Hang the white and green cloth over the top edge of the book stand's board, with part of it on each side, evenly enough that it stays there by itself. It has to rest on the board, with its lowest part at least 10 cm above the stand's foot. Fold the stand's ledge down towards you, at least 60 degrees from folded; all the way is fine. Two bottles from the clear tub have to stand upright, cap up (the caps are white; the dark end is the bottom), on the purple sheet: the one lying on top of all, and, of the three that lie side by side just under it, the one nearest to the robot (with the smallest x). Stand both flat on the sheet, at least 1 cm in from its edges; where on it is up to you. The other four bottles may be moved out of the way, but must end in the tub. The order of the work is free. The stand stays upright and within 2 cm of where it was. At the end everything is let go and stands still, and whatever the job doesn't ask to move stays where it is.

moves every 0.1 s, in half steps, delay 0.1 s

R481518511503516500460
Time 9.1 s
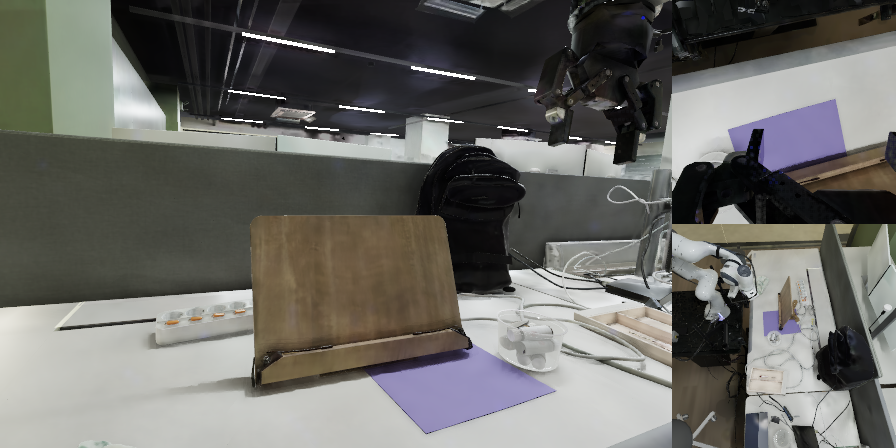C506 R575490346485597482403482484089e585399241

R461536522504530499460
R430564541507554499460
R407584551508570501460
R393600557511582501460
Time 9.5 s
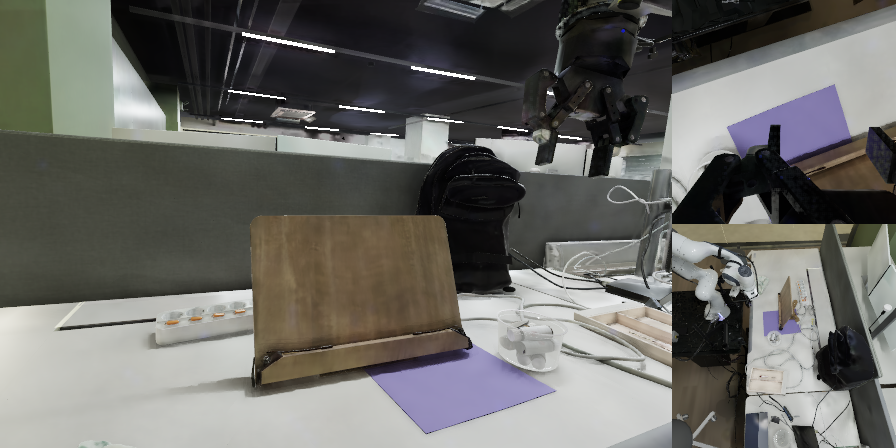C506 R570495350483598487402482499061e584398242

R390606559511588501460
R390608559511592501460
R390606559511594501463
R390606562511594501472
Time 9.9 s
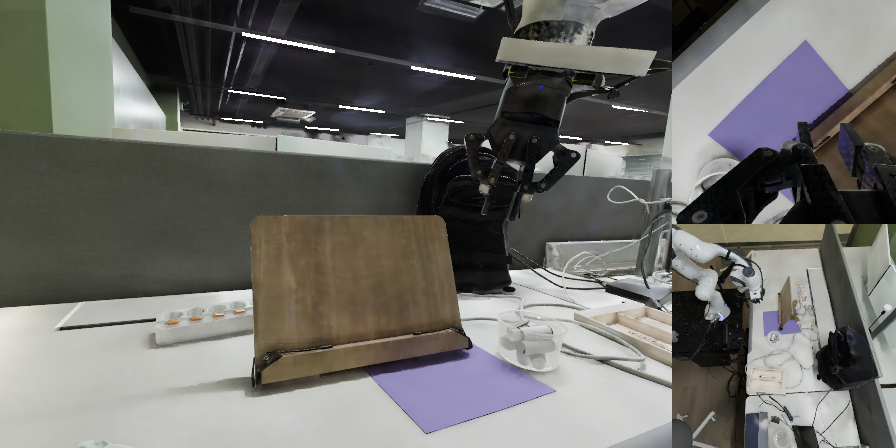C506 R554509359480598501410481538023e580396250

R390606562510594502482
R393610562510590502492
R397614564508588504500
R410620561505574503500
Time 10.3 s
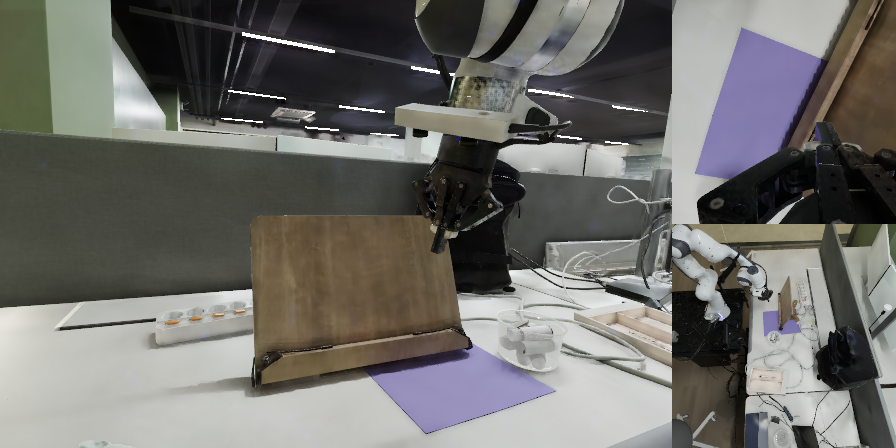C506 R538524368484597516435477573000e572394265

R424622562505562503500
R445622565503544503500
R458622565501532504500
R468616558501520504500
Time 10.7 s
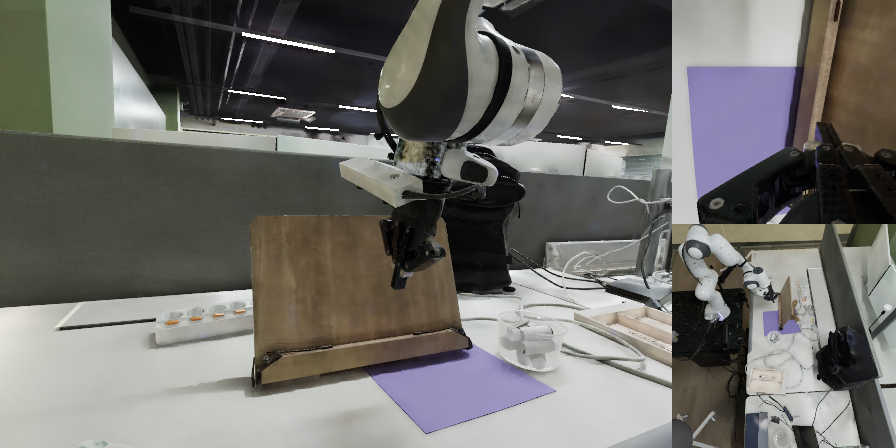C506 R527540374490597523458475587000e564397286

R477610554500512503500
R481576540500506503500
R485544526
R490518519
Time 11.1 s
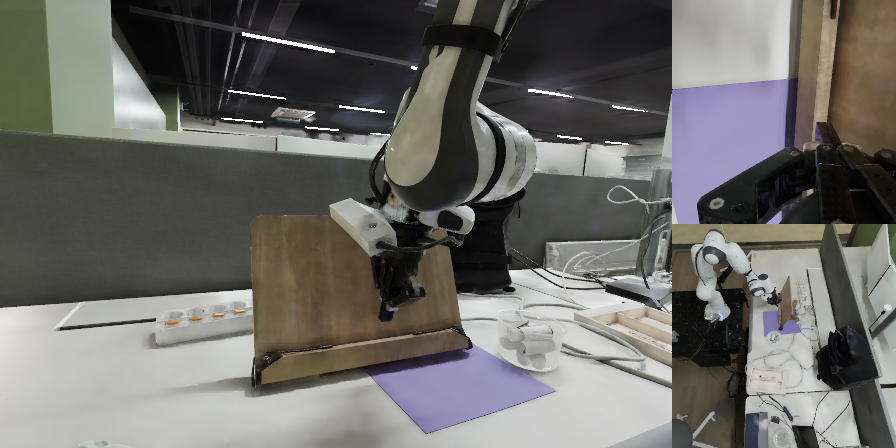C506 R524554380490597523464475590000e560404304

R495502512
R498496510
R498496507
R498498504
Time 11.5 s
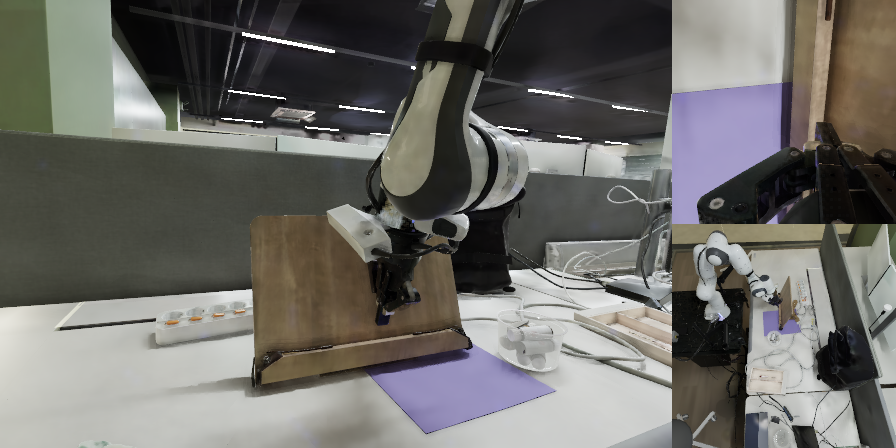C506 R523556381490597523464475590000e559405307

hold
hold
hold
hold
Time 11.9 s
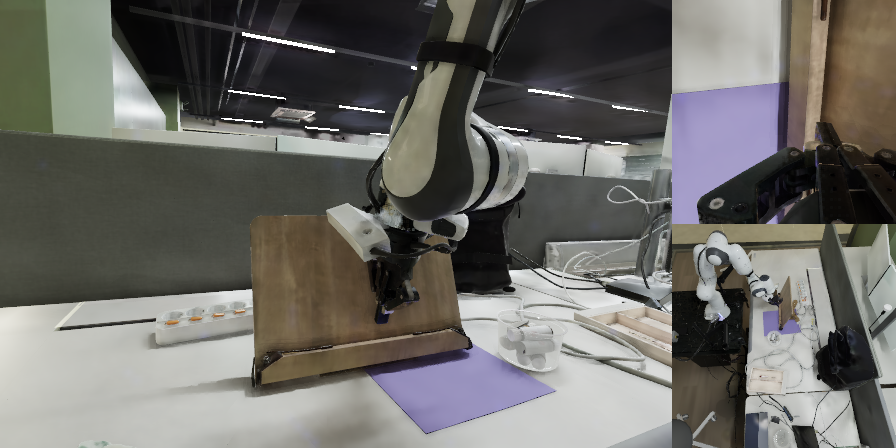C506 R523555382490597524465474590000e559405307

R495516507
R488532513500502500500
R483544517
R480552520
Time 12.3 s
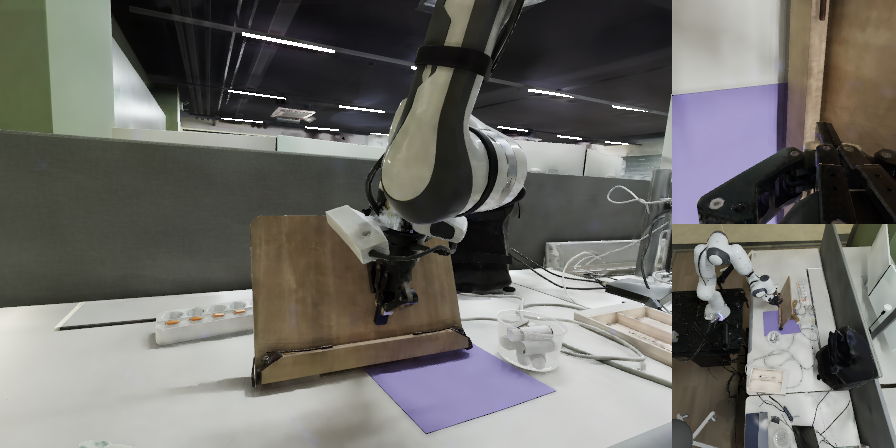C506 R523557382490596524465474590000e557406308

R485548516
R492542515
R496536511
R498530510
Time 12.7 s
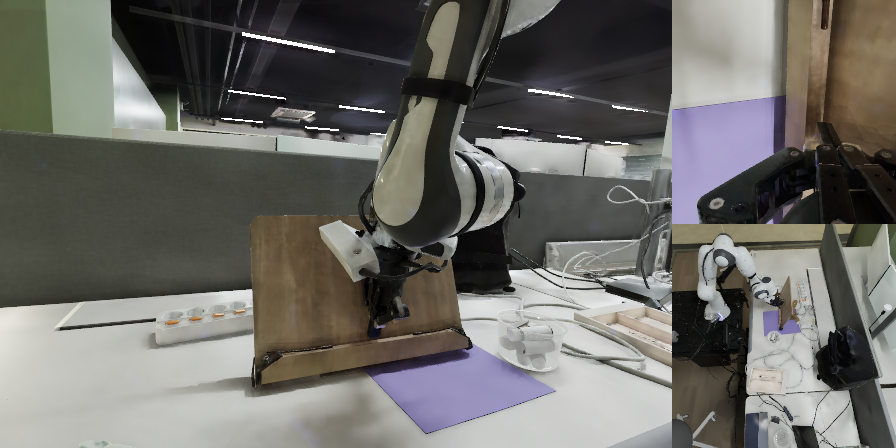C506 R521563384490597524465474590000e554411313

R498520507
R497514505
R500512500
R499512498
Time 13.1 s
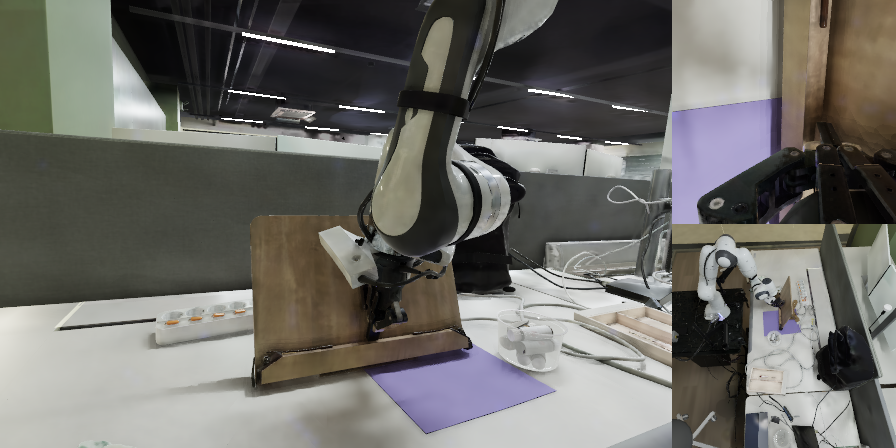C506 R520565385490596525465473590000e552412315

R500512497
R500512497
R500512497
R500512497
R500512497
R500512497
R500512497
R500512497
R500512497
R500512497499502498528
R500512497499502498528
R500512497499502498528
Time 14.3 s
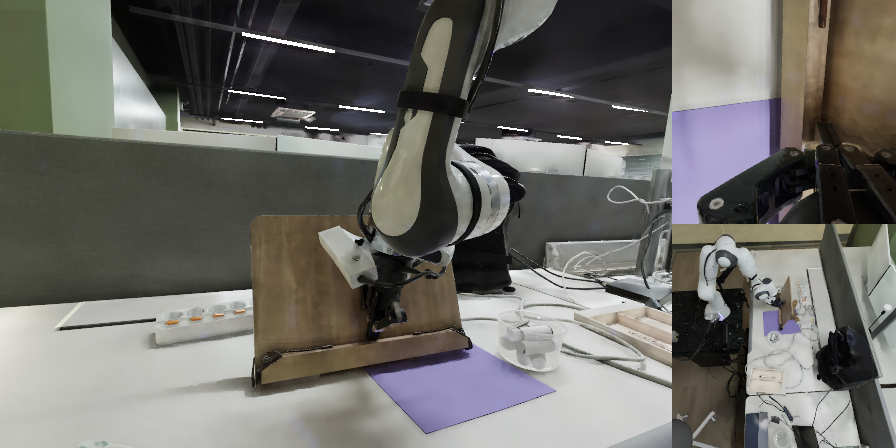C506 R520565385490596525465473590002e552412314

R500514500497502500525
R500500500500500500517
R500500500
hold
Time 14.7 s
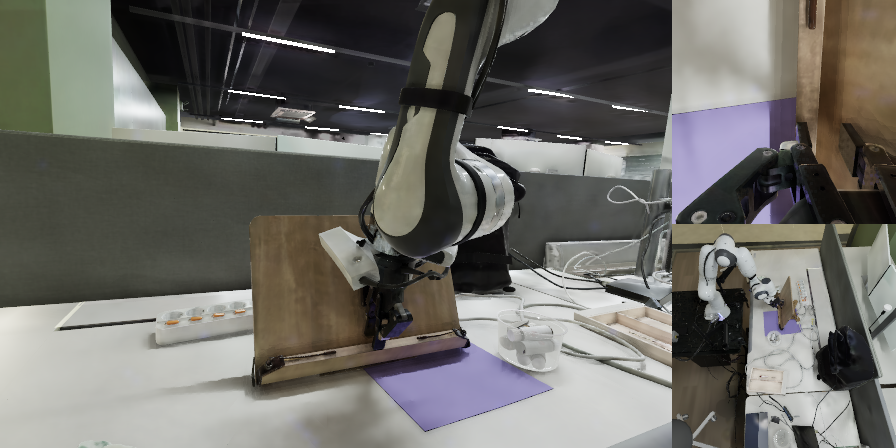C506 R521565383491597524465474590028e552412314

hold
hold
R502500496
R505504490500500500500
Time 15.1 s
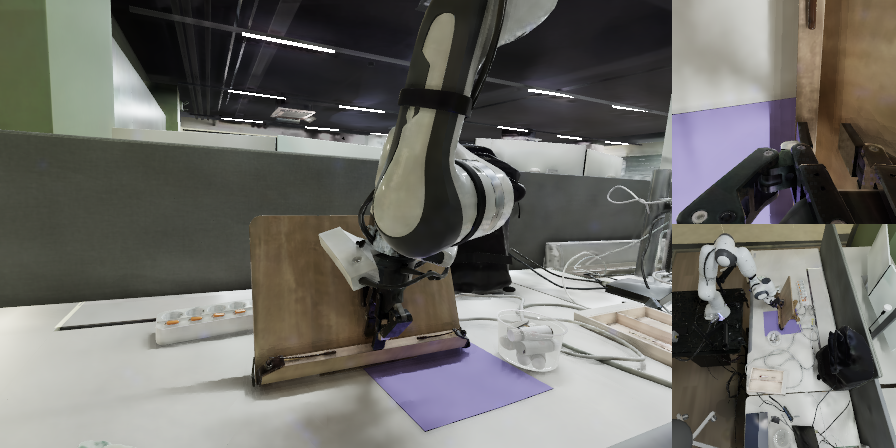C506 R521565383491596525465474590028e552412313

R507508484
R510512478
R512514471
R514516467
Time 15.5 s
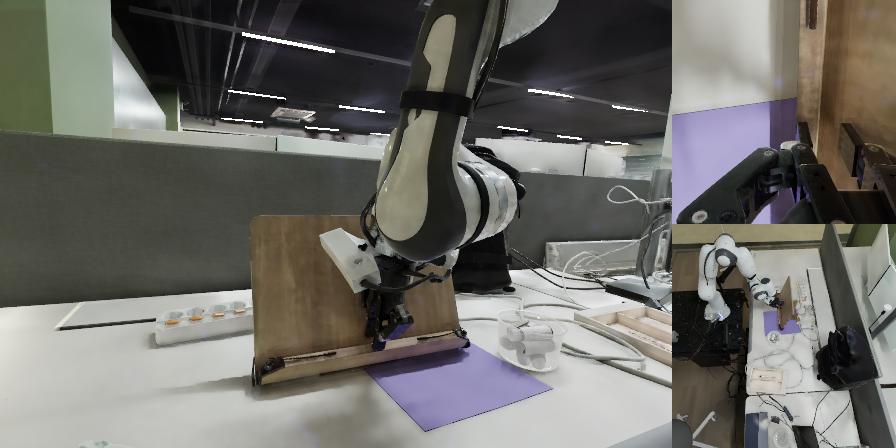C506 R521565383490596525465473590028e551412314

R514516467
R512512468
R511508470
R511506470
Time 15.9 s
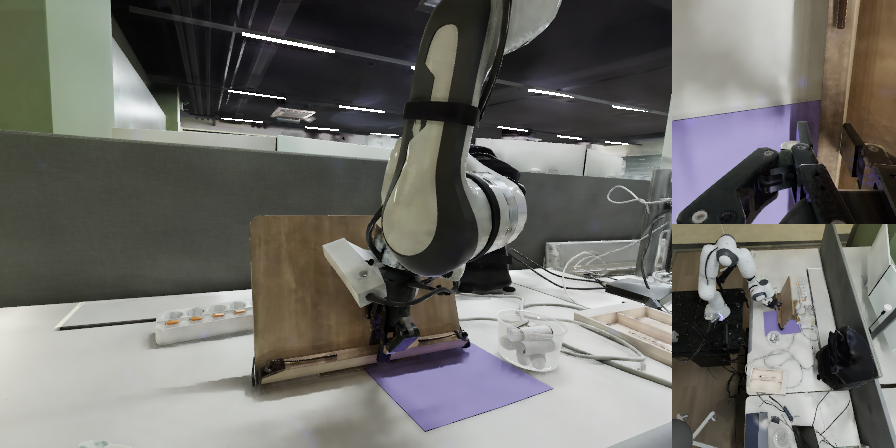C506 R523569379491596525465473590028e549413314

R513512466
R514518461
R513518463
R513516466494502500500
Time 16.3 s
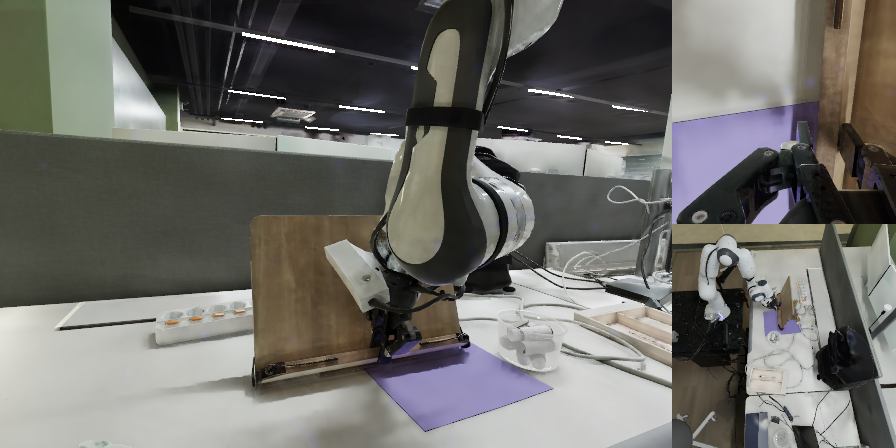C506 R523569378490596527465471589028e548414315

R511514470493502498500
R509510474494502500500
R509510474493502498500
R509510474493502498500
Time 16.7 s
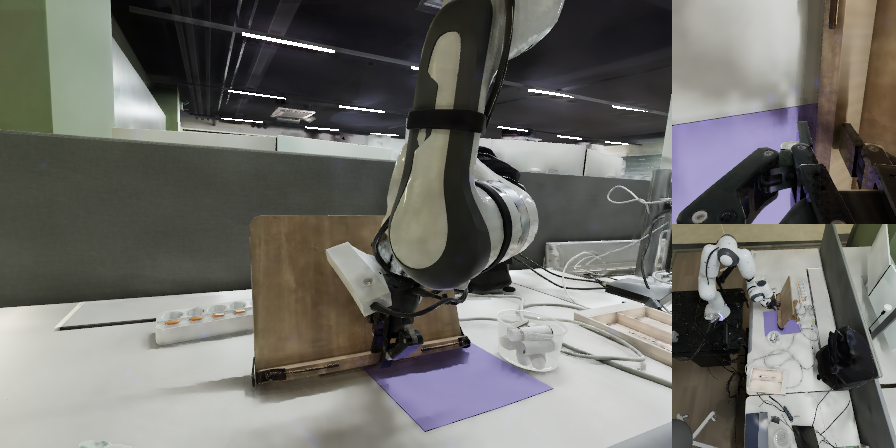C506 R523570377489596527465471589028e548414315

R509510474493502498500
R509510474495502497500
R509510474495502497500
R509510474495500497500
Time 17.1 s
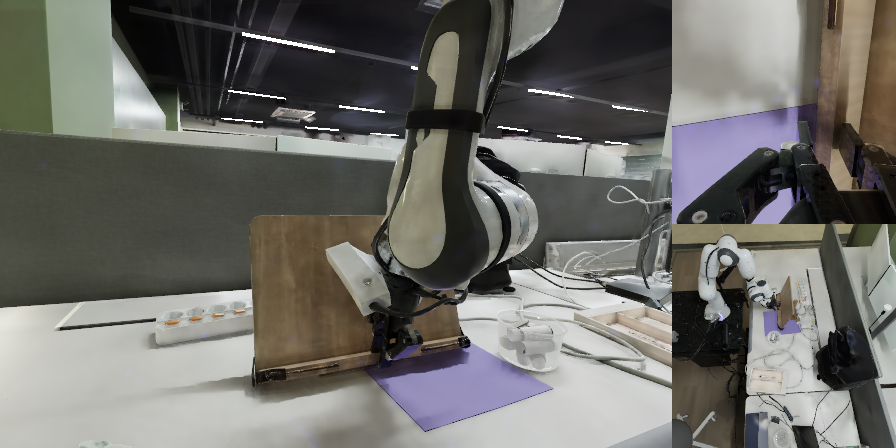C506 R523570377489596527466471590028e548414315

R509510474495500497500
R509510474495500497500
R509510474495500497500
R518482466495500497510
R527454458495500497510
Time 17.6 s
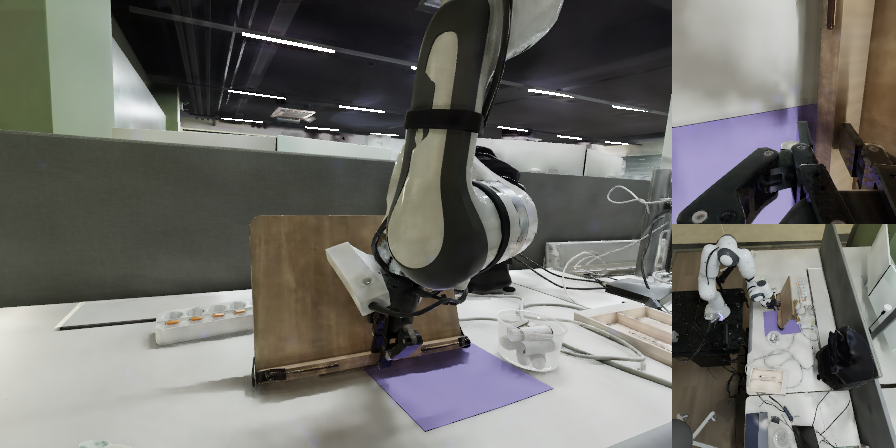C506 R523570377490596527466471590029e548414314

R545418454495500497508
R557384459496500495500
R588368477494504490500
R614364495494506484500
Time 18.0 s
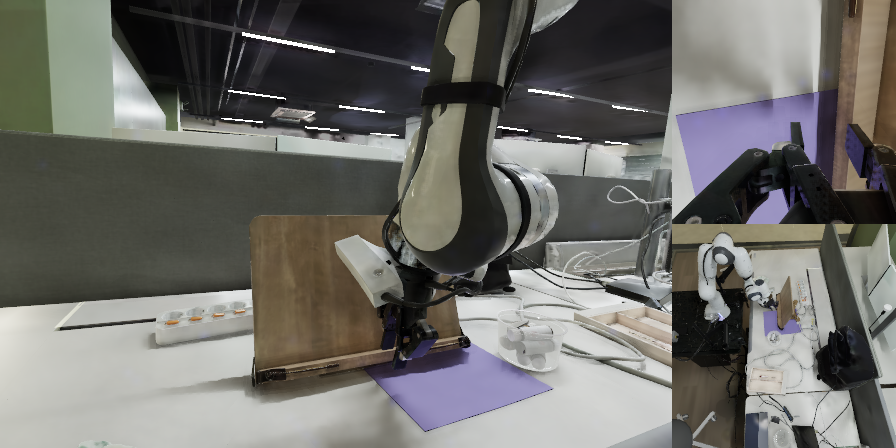C506 R529565372491597524468474591038e553409309

R642384516492510478500
R661406529492514472500
R670428539491516471500
R673440549490518469500
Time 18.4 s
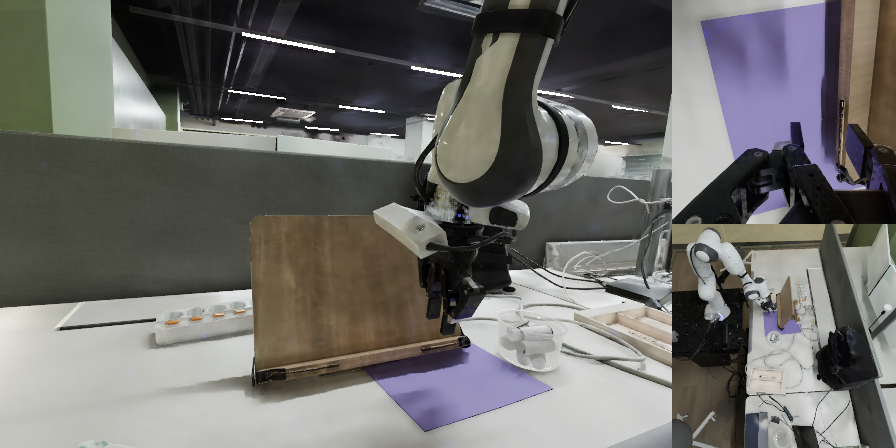C506 R548552374503598520472482594038e564400297

R670448560491520468500
R666452569491520468500
R657464574494518471500
R648476579494516474500
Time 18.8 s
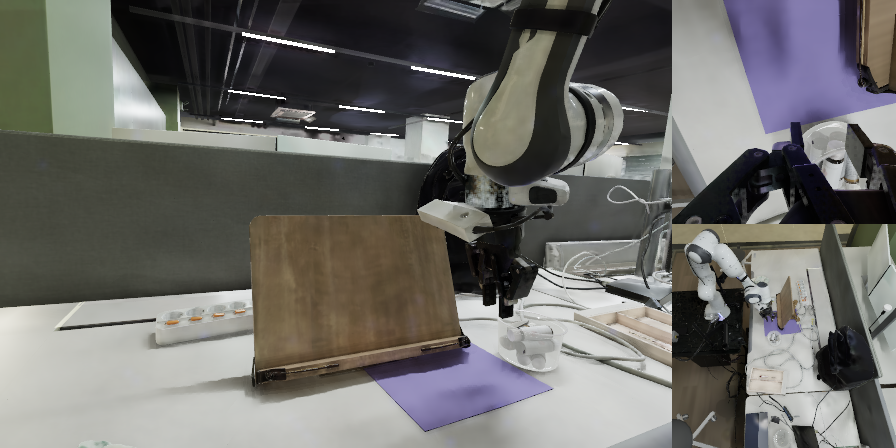C506 R573547380518597513481491598038e568399296

R630494579493512477500
R617504579492508478500
R582504562494502484500
R549498545495498488500
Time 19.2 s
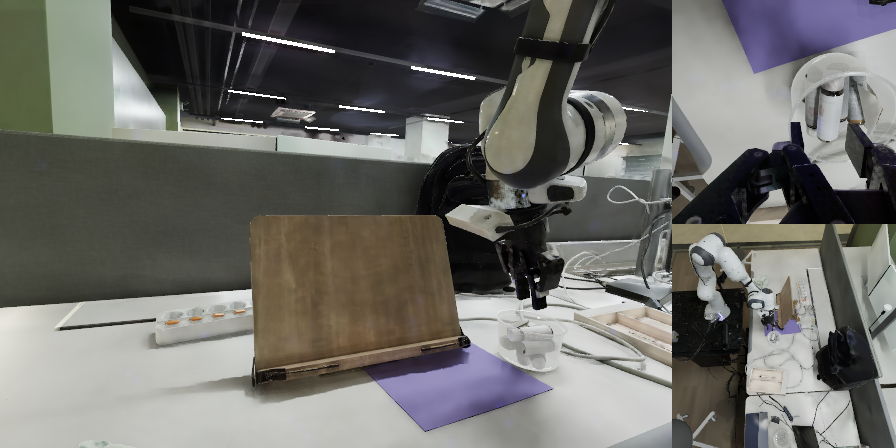C506 R590547388528596509489494599038e568402302

R526490530496496493500
R515482521498496494500
R511476517
R510476515
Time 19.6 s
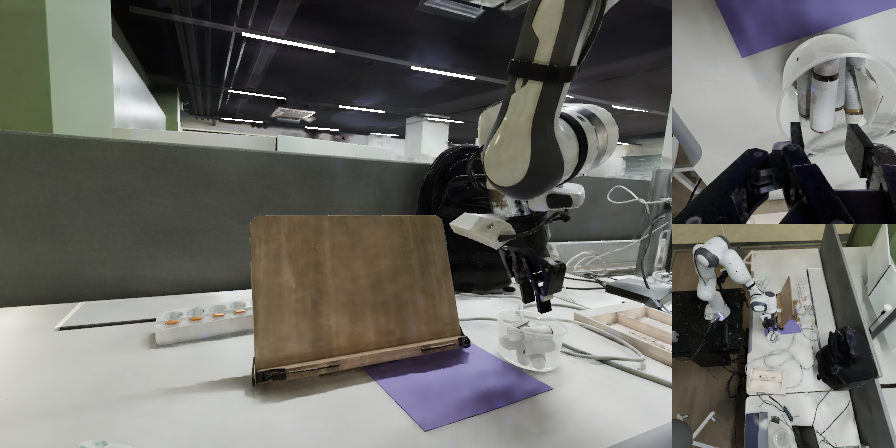C506 R594549391530595508489496599038e567404307

R509478511
R505482506
R503488500
R502492496
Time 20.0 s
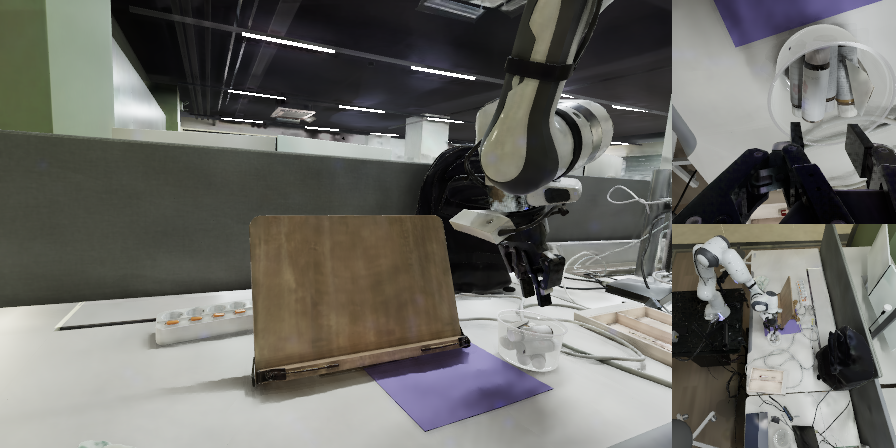C506 R595547393532595507488496599038e567404307

R500496494
R500498494
R500500494
R500502494
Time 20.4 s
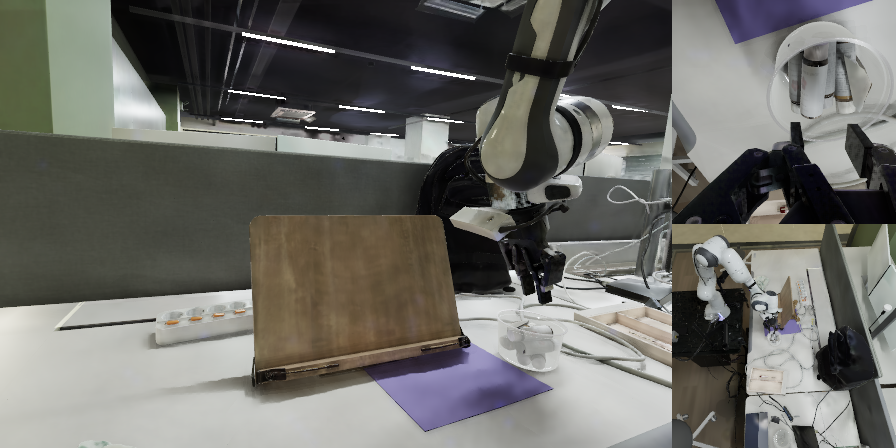C506 R595546394532594507488497599038e568404306

R498502494
R499502496
hold
hold
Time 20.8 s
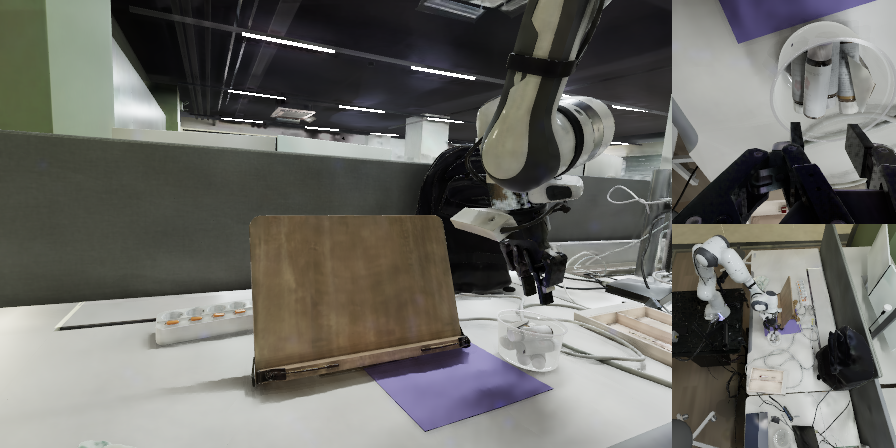C506 R595546393532594507487497599038e568404306

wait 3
R488520502
R479538503501496502500
R470558505
R464576507503494500500
R471580512
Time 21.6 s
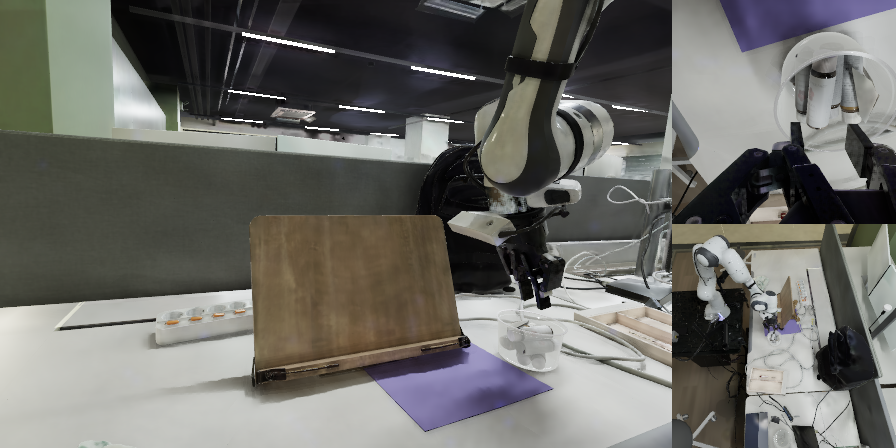C506 R593549392531595507485497599038e567404307

R478580514
R490568516
R500556521
R505548525
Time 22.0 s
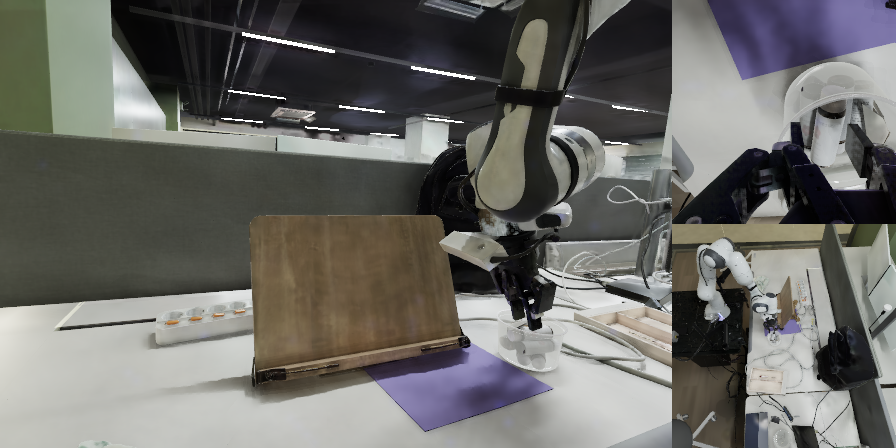C506 R590558391531595508484498599038e563408312

R506544526
R505546522
R505544522
R505544522
R505544522
R505544522
R505544522
R505544522
R505544522
R505544522
R507544520
R506544519
R506544519
R506544519
R500500500500500500500
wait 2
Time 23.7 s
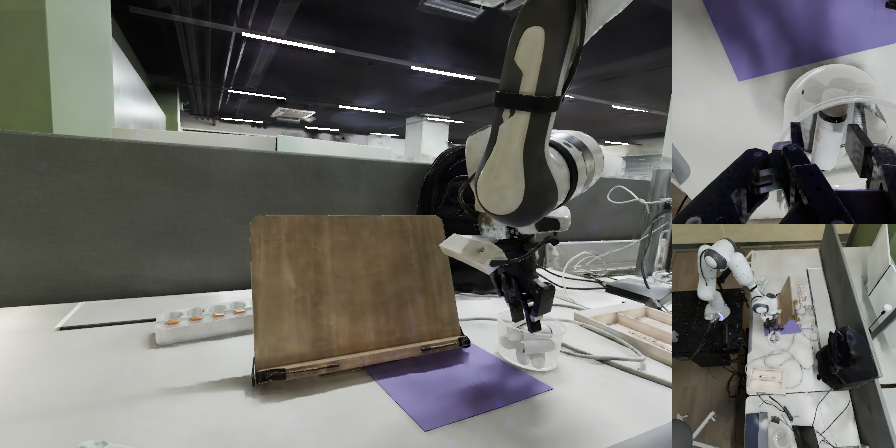C506 R590558391531595508483497599038e563409313

hold
hold
R500502500500500500462
R500502500500500500462
R500502500500500500465
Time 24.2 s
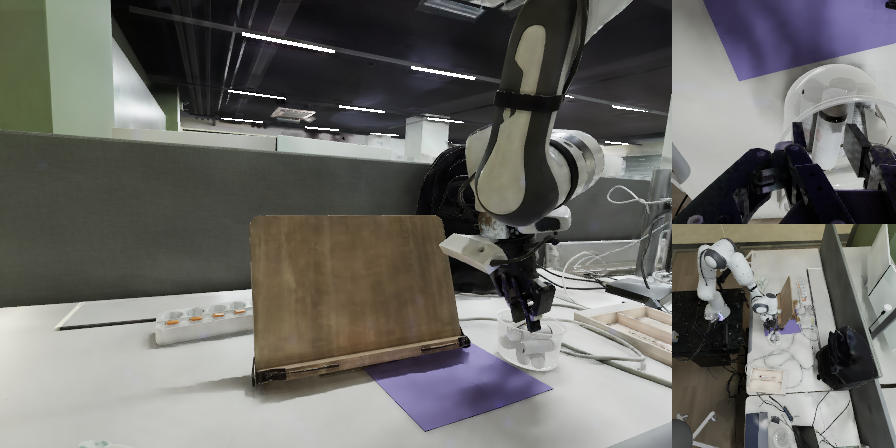C506 R590558391531595508483497599030e563409313

R500504500500500500475
R500502500500500500484
R501502502500500500494
hold
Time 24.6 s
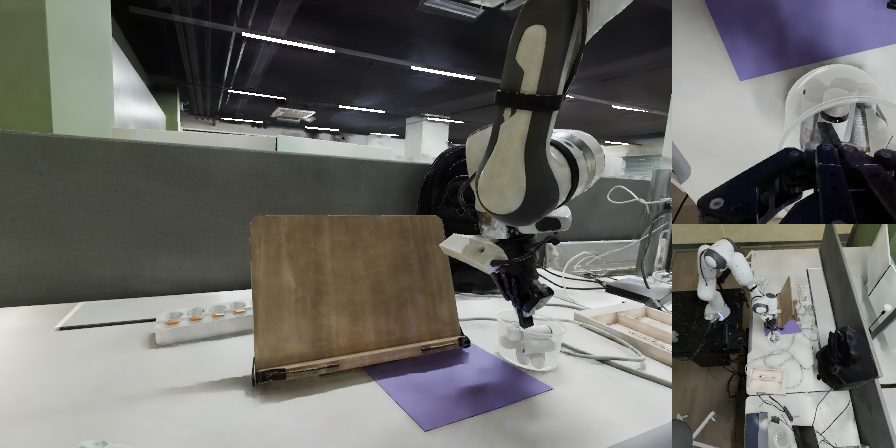C506 R590558391531595508483497599000e563409313

hold
R512506514499502498535
R524510525497502500535
R524520525497502500532
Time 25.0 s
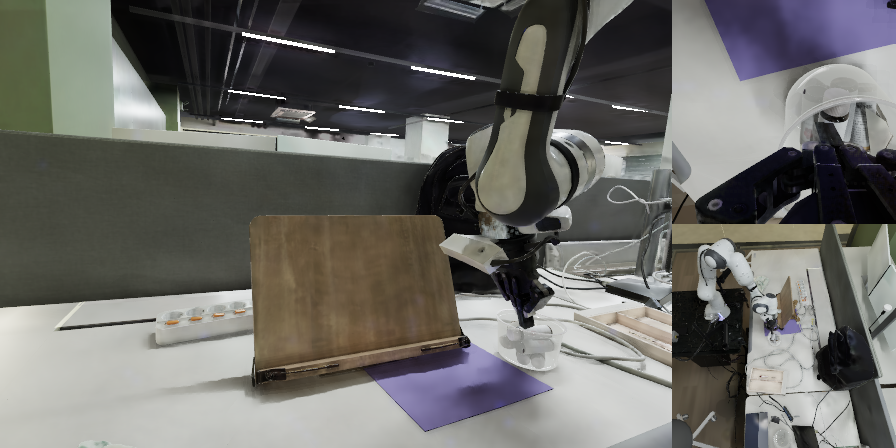C506 R591558391531595508483497599007e563409313

R517528523497500500523
R506538516497500500514
R499542514497500500505
R495534515
